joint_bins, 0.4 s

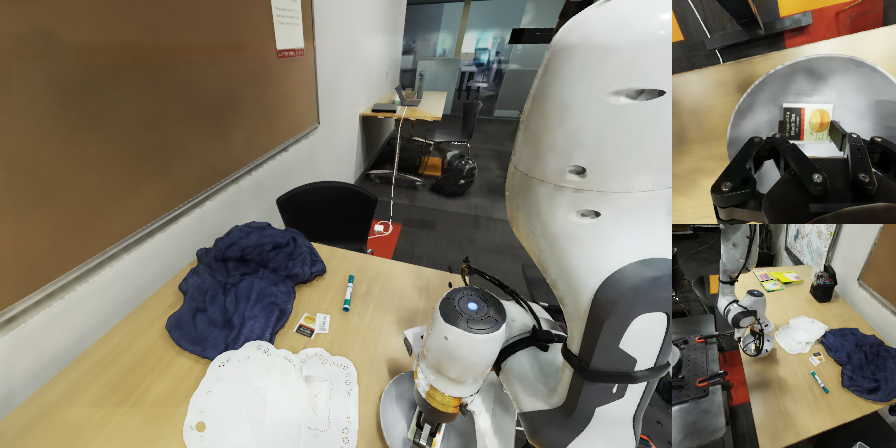R joints 15 49 -1 -140 -6 189 32, 389 104 24, -1 0 -100, 23 97 0, 61. Camera 473 353 633, 27 -78 -56, -95 -32 -2

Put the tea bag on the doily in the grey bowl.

128 127 128 127 128 128 128 59
